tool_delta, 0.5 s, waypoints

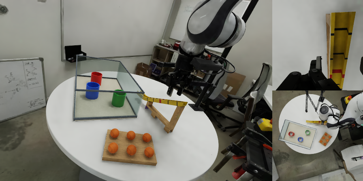R 228 225 507, 4 100 -4, -89 2 -46, 56. Camera 397, 11 44 89, 97 -25 0

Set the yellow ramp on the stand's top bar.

R495501509498494494499
